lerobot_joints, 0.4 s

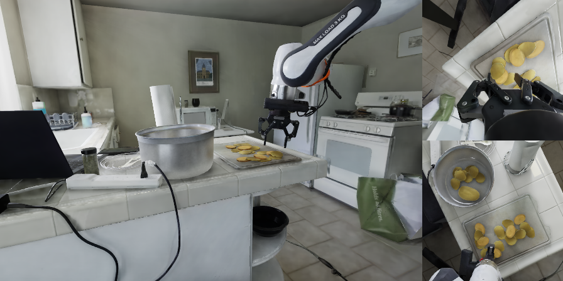R joints 7 7 -11 -123 1 138 56, 586 -42 53, 13 0 -99, 87 48 11, 69. Camera 219 692 243, 67 -71 -21, -73 -68 -3
{"j1.pos": 6.5, "j2.pos": 6.7, "j3.pos": -10.7, "j4.pos": -123.4, "j5.pos": 1.0, "j6.pos": 137.6, "j7.pos": 55.9, "grip.pos": 78}

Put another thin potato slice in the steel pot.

{"j1.pos": 6.6, "j2.pos": 4.1, "j3.pos": -10.7, "j4.pos": -126.4, "j5.pos": -1.1, "j6.pos": 138.2, "j7.pos": 56.4, "grip.pos": 78}
